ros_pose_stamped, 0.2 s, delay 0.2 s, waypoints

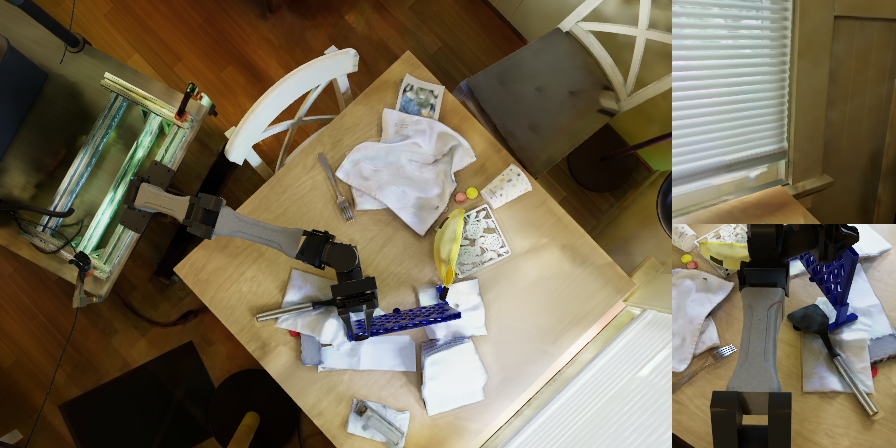R 661 -25 285, 63 -77 4, -77 -63 2, 28. Camera 531 114 1462, -3 4 -100, 88 47 0
pose: {position: {x: 0.6610, y: -0.0254, z: 0.2851}, orientation: {x: 0.628, y: -0.288, z: 0.649, w: 0.317}}
gripper: {position: 0.0279}

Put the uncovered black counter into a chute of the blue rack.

pose: {position: {x: 0.6610, y: -0.0254, z: 0.2771}, orientation: {x: 0.625, y: -0.292, z: 0.651, w: 0.316}}
gripper: {position: 0.0216}
